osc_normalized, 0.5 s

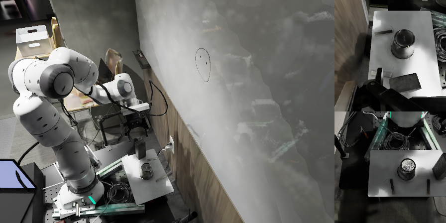R 302 110 215, 1 -65 -76, -100 -6 3, 89. Camera 153 -658 1107, 28 69 -67, 93 -38 0

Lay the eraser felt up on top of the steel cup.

[0.003, 0.043, -0.078, -0.024, 0.020, 0.195, -1.00]
